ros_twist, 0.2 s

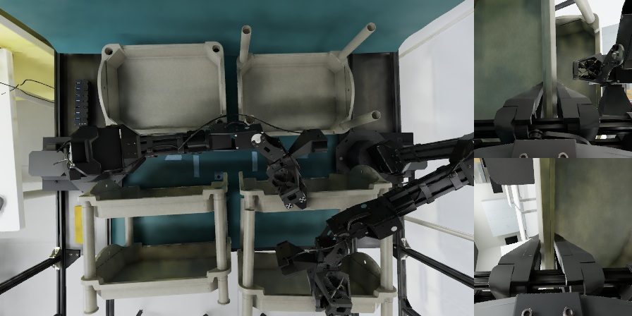R -336 -191 307, -91 10 -40, 39 -3 -92, 9. L -107 -166 280, -72 -56 -42, -51 1 86, 14. Camera -14 5 857, 3 -3 -100, -2 -100 3

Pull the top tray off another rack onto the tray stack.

right_twist: {linear: {x: -0.022, y: -0.018, z: -0.014}, angular: {x: -0.05, y: 0.02, z: 0.14}}
right_gripper: {position: 0.000}
left_twist: {linear: {x: 0.014, y: 0.024, z: 0.016}, angular: {x: 0.03, y: 0.06, z: -0.13}}
left_gripper: {position: 0.000}
